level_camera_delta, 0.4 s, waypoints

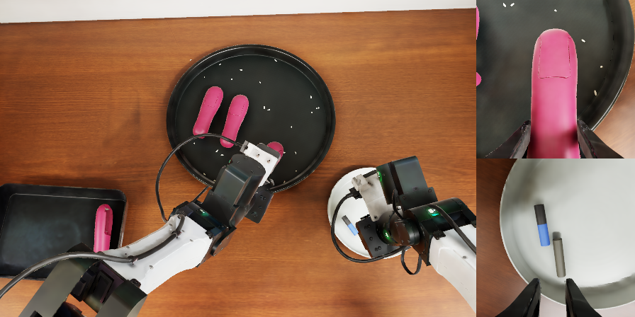R 219 843 195, -10 98 19, 91 1 41, 18. L 6 851 297, 31 74 60, 87 3 -49, 30. Camera 925, -3 93 37, 100 3 0

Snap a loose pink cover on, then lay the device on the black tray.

R514533493493480492501 L512508601511473491488
